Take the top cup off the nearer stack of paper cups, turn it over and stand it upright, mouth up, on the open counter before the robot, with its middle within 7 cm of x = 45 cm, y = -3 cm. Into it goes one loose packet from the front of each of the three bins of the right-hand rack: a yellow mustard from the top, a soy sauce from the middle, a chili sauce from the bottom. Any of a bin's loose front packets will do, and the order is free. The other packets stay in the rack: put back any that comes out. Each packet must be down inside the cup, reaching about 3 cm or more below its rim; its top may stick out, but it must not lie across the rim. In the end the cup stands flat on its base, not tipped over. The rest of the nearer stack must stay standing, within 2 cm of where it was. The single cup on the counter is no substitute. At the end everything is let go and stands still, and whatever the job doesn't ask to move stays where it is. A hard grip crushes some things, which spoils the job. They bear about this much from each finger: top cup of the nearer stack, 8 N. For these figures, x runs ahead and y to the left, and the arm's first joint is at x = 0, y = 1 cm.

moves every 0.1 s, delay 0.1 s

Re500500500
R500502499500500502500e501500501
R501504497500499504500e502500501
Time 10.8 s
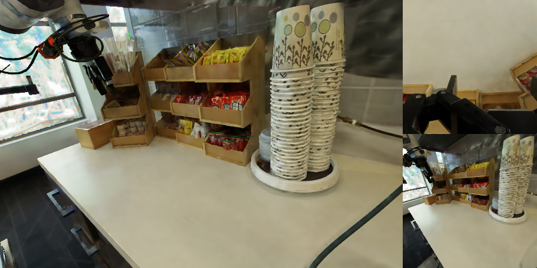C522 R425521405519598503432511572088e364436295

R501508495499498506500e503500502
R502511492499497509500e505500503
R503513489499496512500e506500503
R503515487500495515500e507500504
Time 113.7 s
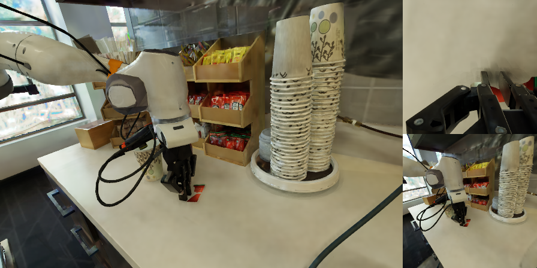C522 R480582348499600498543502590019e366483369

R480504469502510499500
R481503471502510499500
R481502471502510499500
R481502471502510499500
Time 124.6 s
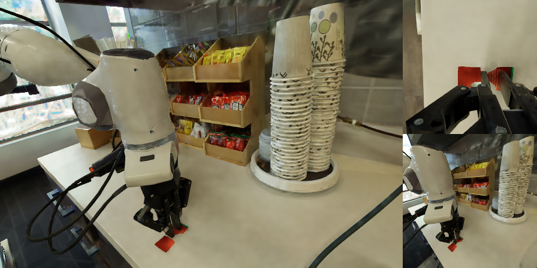C522 R476581323501600500560499580019e369481368

R478505485499504501500
R478505486499504501500
R479504487499504502500
R480504487499504502500
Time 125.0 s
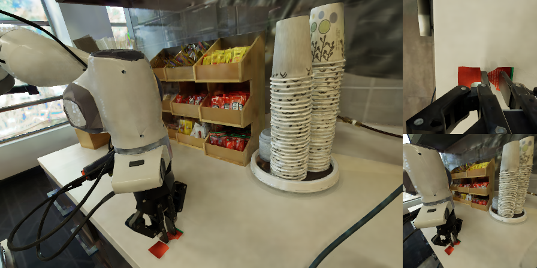C522 R474581321501600500562499579019e368480368

R481504488499504502500
R481504489499504502500
R481504489499504502500
R483504492499503502500
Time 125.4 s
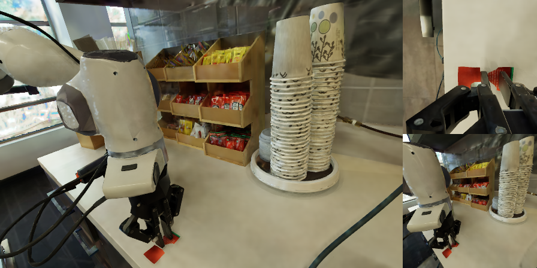C522 R472581319501600500563499577019e368480367

R484504493499503501500
R485504495
R486504495
R500500500500500500500
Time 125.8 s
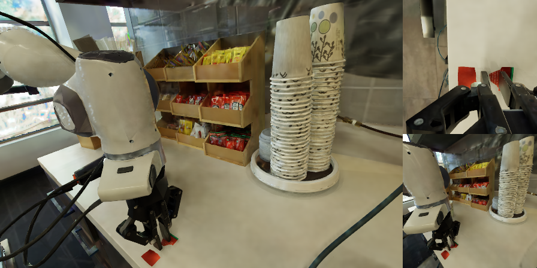C522 R471581318501600500564499577019e367480367

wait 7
R499502499
R499504499
R497504497
R495504495
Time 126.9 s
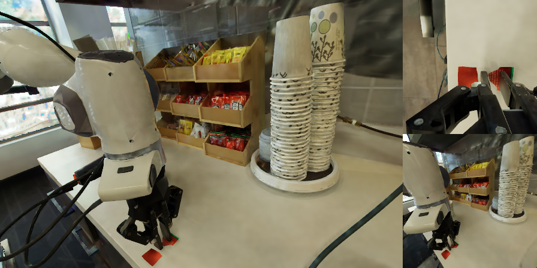C522 R472581318501600501564499577019e367480367

R492504493
R490504491
R488504489
R487504487
R485504486
R484504486
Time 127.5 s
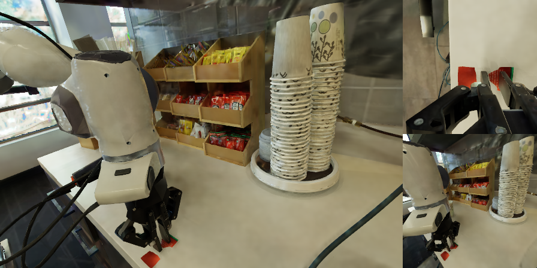C522 R471581317501600501564498577019e368480367

R483504486
R483504486
R482504487
R482504487
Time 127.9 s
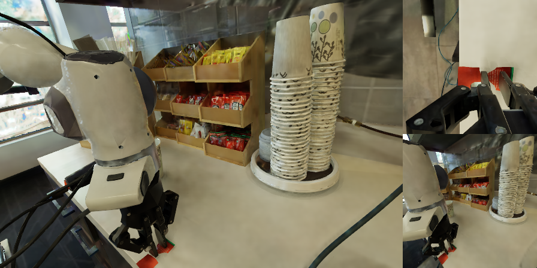C522 R470581314501600501564498577019e368480367

R483504490
R485504493
R486504495
R487504496
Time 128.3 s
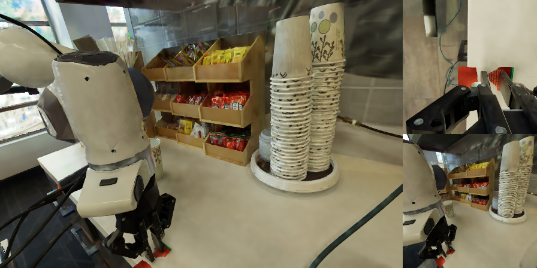C522 R469581312501600501565498576019e368480367

R487504496
R488504496
R488503497
R488503497
R491503496
R493502496
R493502496
R493501496
R493501496
R493500496
R493500496
R493499496
R493500496
R493500496
R493500496
R493500496
R493500496
R493500496
R494500498
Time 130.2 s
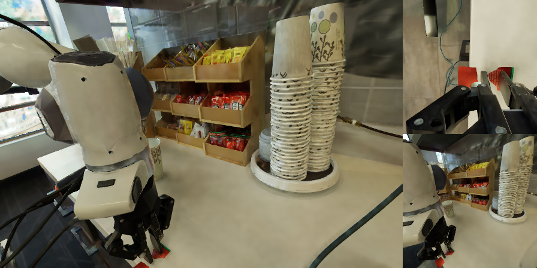C522 R468581311501600501564498577019e367480367

R496500499
R497500500
hold
hold
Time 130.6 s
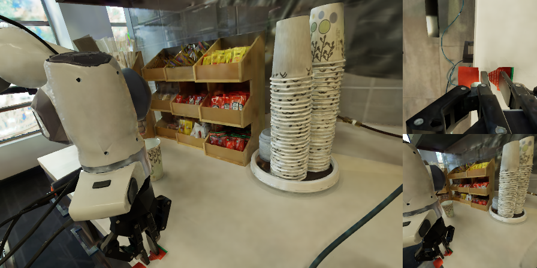C522 R467581311501600501564499577019e366479367

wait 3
R501499500
R501498501
R501497501
R501496501
R501496501
R502496501
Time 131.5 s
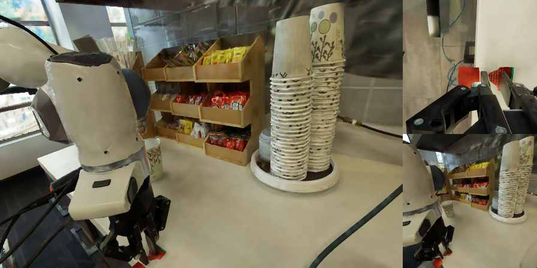C522 R466581311500600500563500578019e366479367

R502496501
R502497501
R502497501
R502497501
R501498502
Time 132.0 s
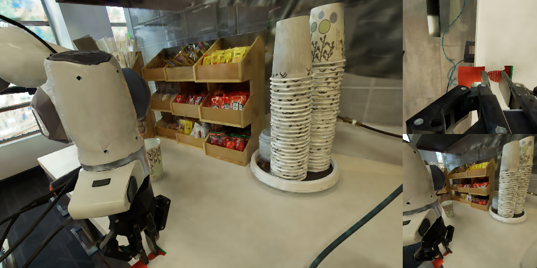C522 R466581311501600500563500577019e366479367

R501499502
hold
hold
hold
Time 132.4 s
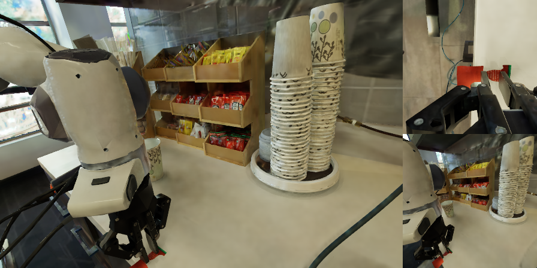C522 R467580311501600500564499577019e366479367

hold
R500496500
R500493500
R499487500500504500535
R498484500501508500535
R496486497501520500532
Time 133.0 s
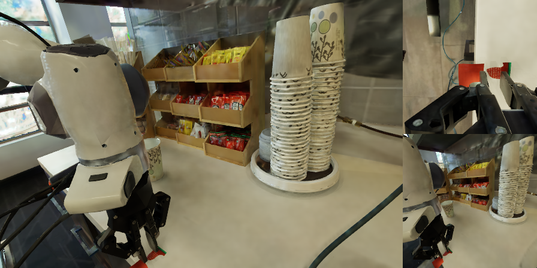C522 R467578311501600500566499576027e365479367

R493490494500530501523
R490495490500537501514
R488498488500540501500
R488499486500542501500
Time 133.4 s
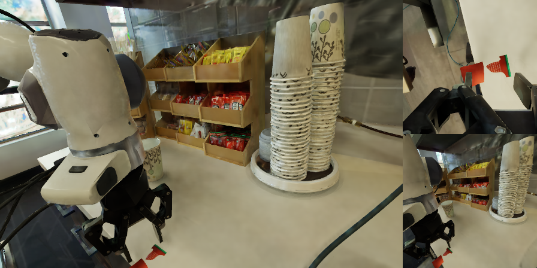C522 R466575310501600501585499553055e364480367

R488499486500544501500
R488499487500546501500
R489499487500546500500
R491501489500543500500
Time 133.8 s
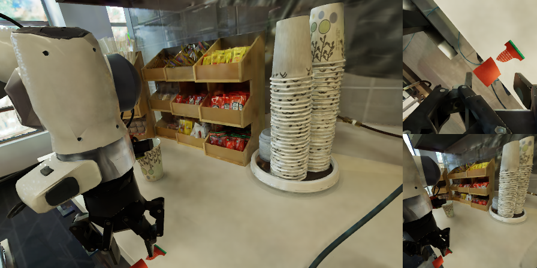C522 R462574306499600500600501510055e363483369

R494503492501540499500
R497506495501537499500e502523509
R499508498501536499500e503523509
R500510498501533499500
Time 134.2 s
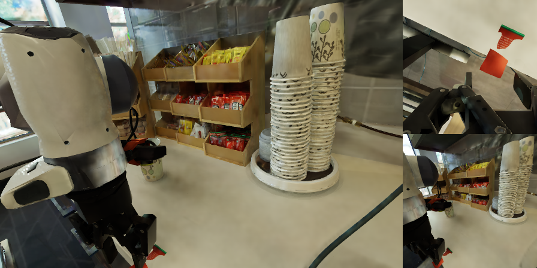C522 R460574304499600500594501465055e362488370

R501512498501532499500
R502513497501525499500
R502512497501520499500
R502509497501513499500
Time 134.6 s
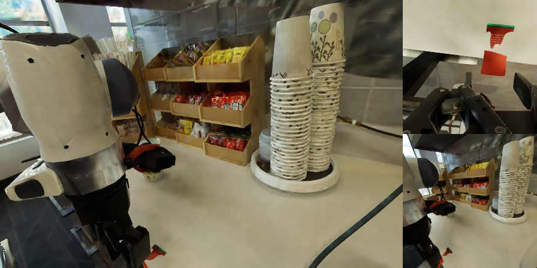C522 R460576304499600499582500442055e362491372

R502507498502507499500
R502506499502504499500
R502506500502502499500
R502506500
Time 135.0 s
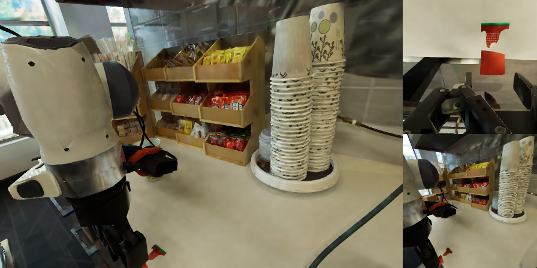C522 R460577304499600499577500436055e362492372

R502506500
R501506499
R501504498
R500502498
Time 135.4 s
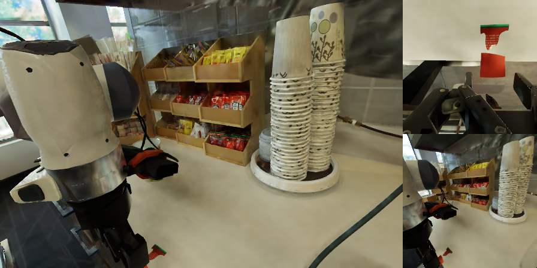C522 R460578304500600500576500435055e363493372

hold
hold
hold
hold
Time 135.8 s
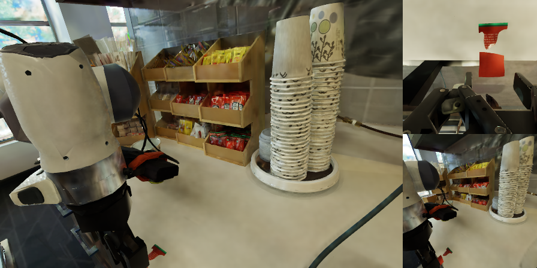C522 R460578303500600500576500435055e364494373

R500502501
R500505501
R500508501
R500510500
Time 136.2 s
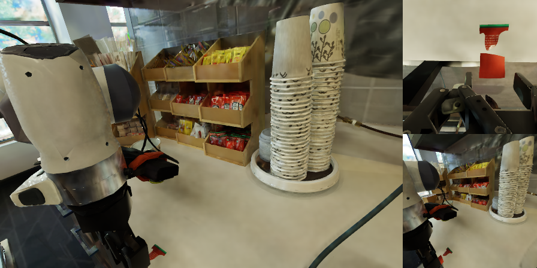C522 R460579304500600501576500436055e364494373

R501510499
R502510498499499500500
R503509497
R503509497
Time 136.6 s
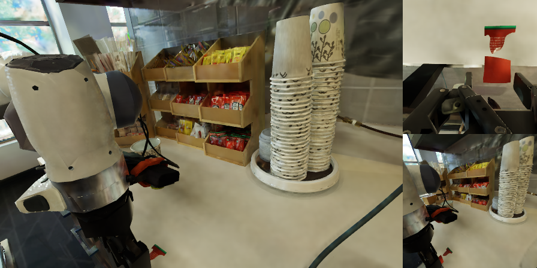C522 R459582305499600502577502436055e364495373

R504509496
R505509496
R506507497
R507504497
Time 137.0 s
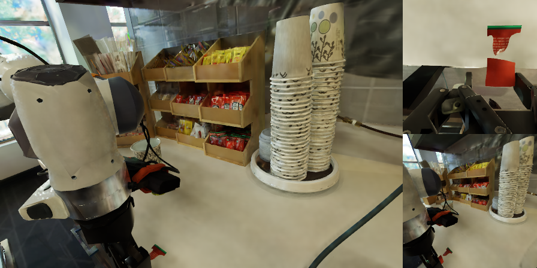C522 R459585305498600502577503436055e365495373

R507501498
R508500499
R508500499
R508500499
R508500499
R508500499
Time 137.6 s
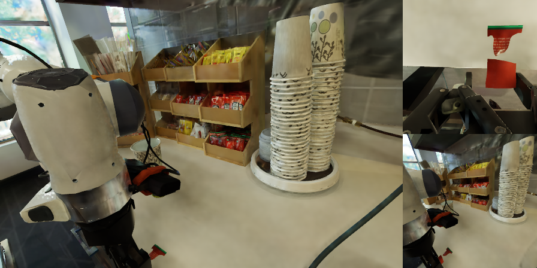C522 R459585304498600502577502436055e365496373

R506500500
R504500500
R502500501
hold
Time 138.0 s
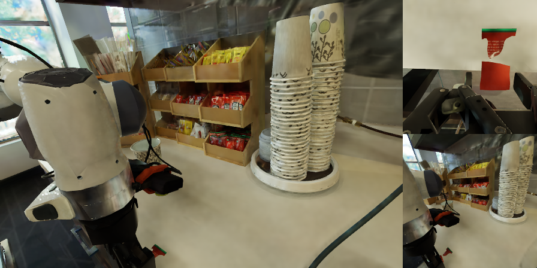C522 R461585304500600500578500437055e365496373

hold
hold
hold
hold
hold
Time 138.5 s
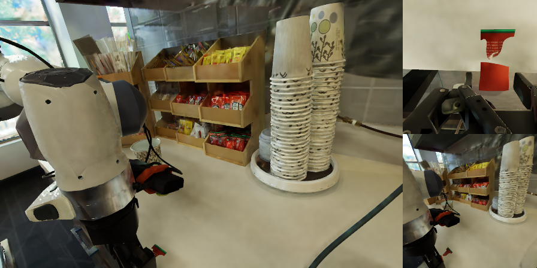C522 R461585304500600500578500437055e366495373

hold
hold
hold
hold
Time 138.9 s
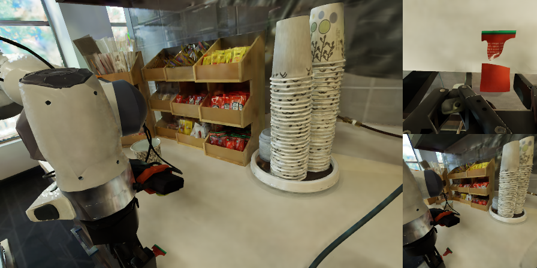C522 R461585304500600501577501436055e366495373

hold
R499499499500499500460
R499499499500499500460
R499499499500499500460
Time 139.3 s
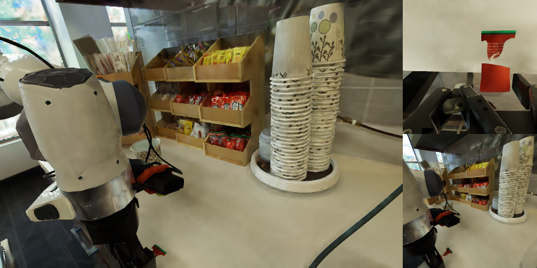C522 R461585304500600501577501436047e366495373

R499499499500499500460
R499499499500499500465
R499499499500499500465
R499499499500499500465
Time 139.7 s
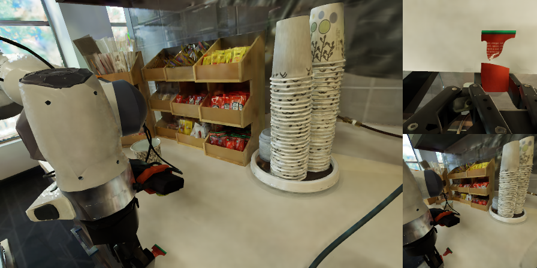C522 R461585304500600500577500436035e366495373

hold
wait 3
R499493499
R499488499
R499483500
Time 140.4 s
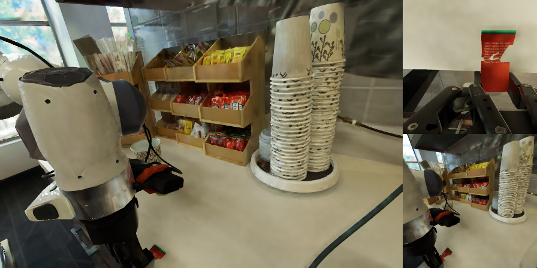C522 R461585304500600500577500437035e366495373

R499481503
R503485511
R505490518
R505495519
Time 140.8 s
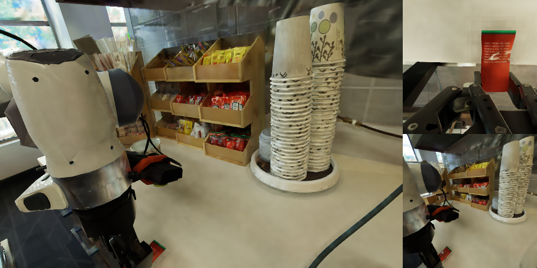C522 R463580303501600499578498437035e365493373

R506498520
R506499519502502502490
R505500519502503502490
R505501518501503502490
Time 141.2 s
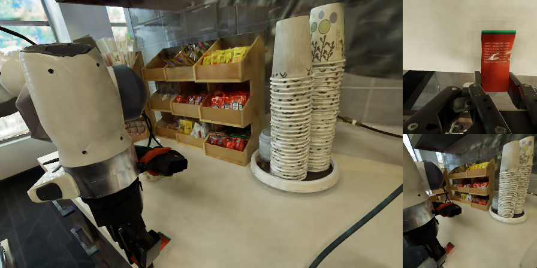C522 R465578306502600499579498439035e365493373

R505502517501503503490
R504502516501503503490
R504503516501503503490
R503504514501503503490
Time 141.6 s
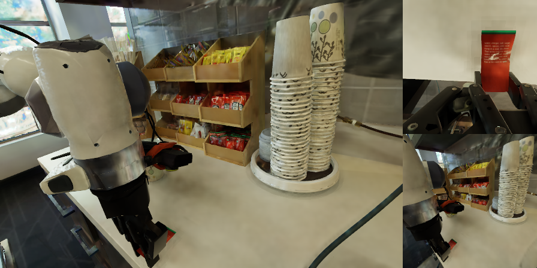C522 R467578309502600500579498439035e365493373

R501505511501503503490
R499505509501503503490
R499505508501503503490
R499504507501503503490
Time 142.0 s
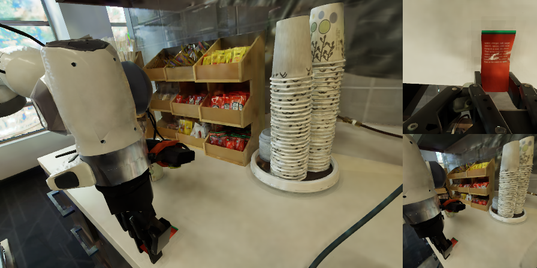C522 R468578310502600499579498439035e365493373

R499504507501503503490
R499504506501503502490
R500503503
hold
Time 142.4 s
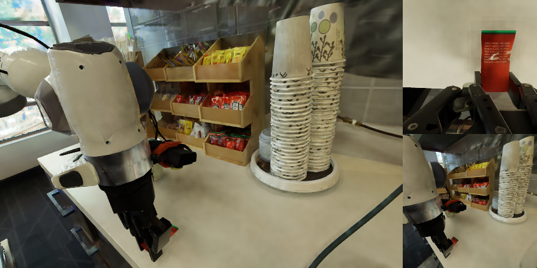C522 R468579312500600500578500437035e366493373

hold
hold
hold
hold
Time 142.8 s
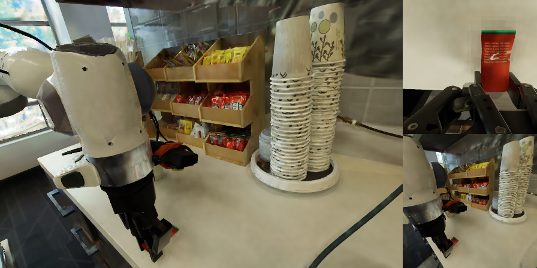C522 R468579312500600501577501437035e366493373

hold
R500497503500496500490
R500494505500492500490
R500487511500480500490
R499480516500470500490
R499472522500461500490
R498468526501456499490
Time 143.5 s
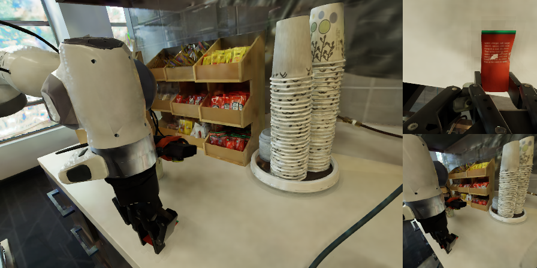C522 R469575315499600500589501455035e364493372

R497466529501452499490
R496466530502450500490
R495466531502448500490
R496467531501448501490
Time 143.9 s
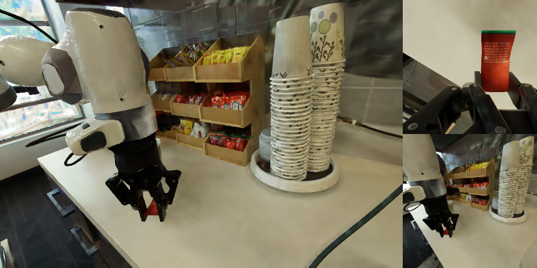C522 R469567323500600498600500495035e359490371

R495467533500447500490
R494468534499447498490
R491469537499447497490
R490470538498447495490
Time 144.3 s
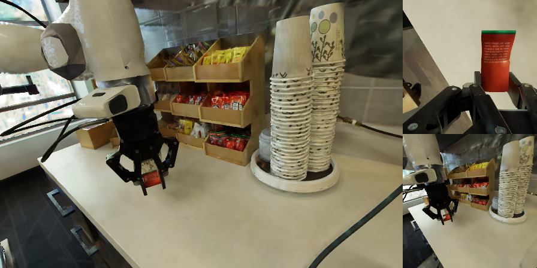C522 R469558333502600497589500545035e352485367

R490471536497448494490e461494482
R491472534496450493490e463495482
R494471532495450491490
R495470531495449490490
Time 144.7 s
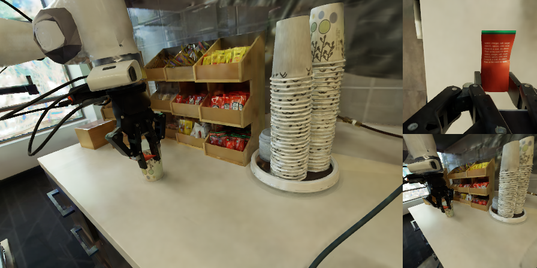C522 R465550345507600498557498582035e341483363

R496471531495449488490
R495473531496451486490
R494478530499455481490
R493483528503459477490
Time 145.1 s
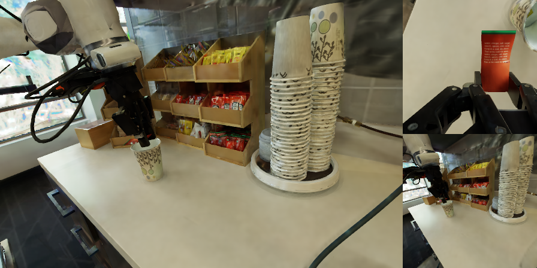C522 R464541357518598501511497599035e331482357

R491489526508463473490
R490493522510466470490
R489494518512468468490e443527457
R489494516512470466490e449528457
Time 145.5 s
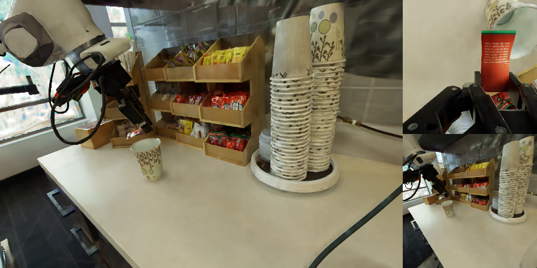C522 R461538371536591520472490595035e319484347

R491495513511473466490
R492496511510475467490
R493495508509477469490
R495495507509479471490
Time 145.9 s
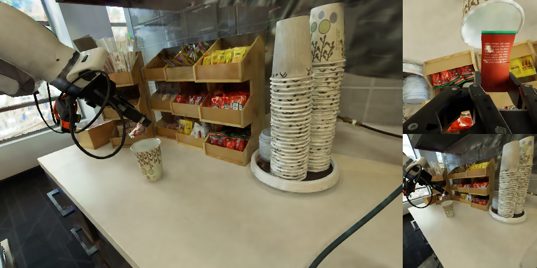C522 R457537381550572548441488580035e307489337

R498495501506484476490
R500496496504489480490
R501497492501494487490e494503491
R501498490500497491490e495500491
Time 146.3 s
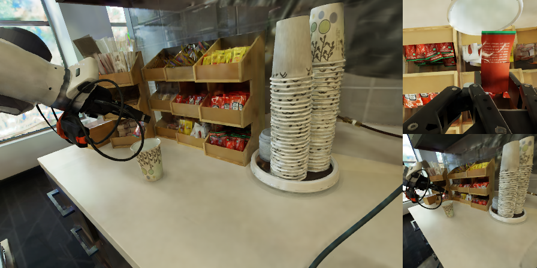C522 R456536386554557563427495568035e304493334

R500499489499499494490
R500500488499500496490
R500501488499501496490
R501501488499501497490
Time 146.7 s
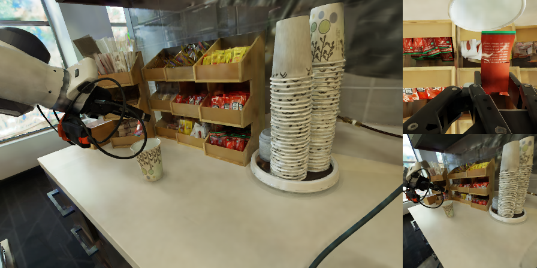C522 R456535386554555564425498566035e303494334

R501500489499501497490
R500500492
R500499496
hold
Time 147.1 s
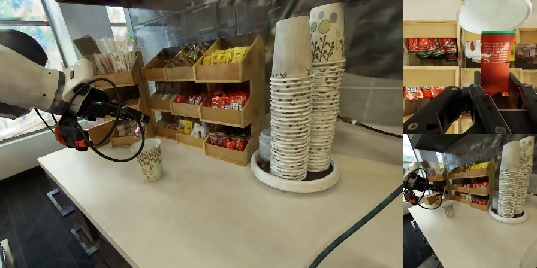C522 R456535383556554563425500566035e303494332

hold
hold
hold
hold
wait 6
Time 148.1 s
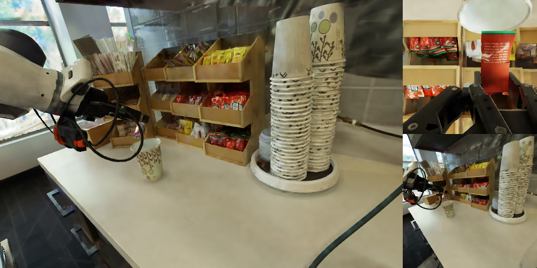C522 R456535383556553563425500566035e302493332

hold
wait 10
R500507500
R500513500
R501530500
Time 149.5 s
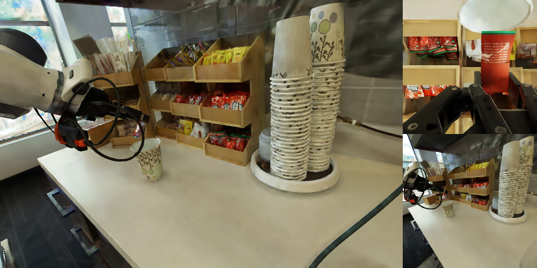C522 R456536383556554563425500566035e303493333

R501544500
R502549499e508500513
R502546497e508499513
R502533497
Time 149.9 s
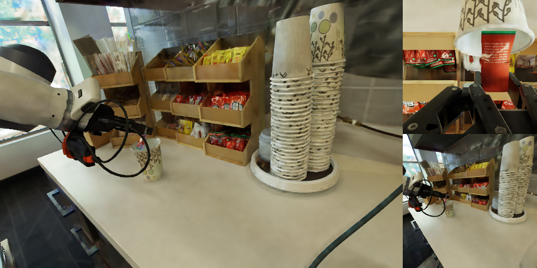C522 R456548384555554564425500566035e305493336

R501523498
R501512499
R500506500
R501503500500502499514
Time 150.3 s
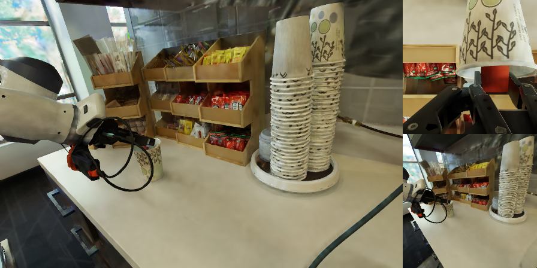C522 R456553383555554564425500566035e306493338

R501502500500502499508
R500502500500501499508e502493498
R500503499e502492498
R499495499
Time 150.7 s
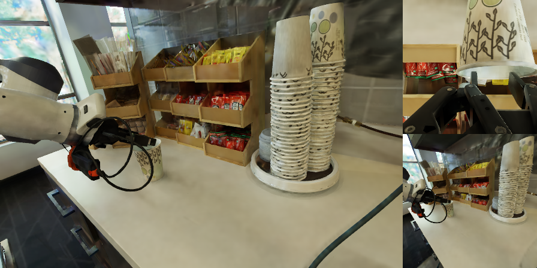C522 R456553383556554563425500566043e306492338

R499487499
R505472502501500499500
R511460503
R533458510502501499500e524480520
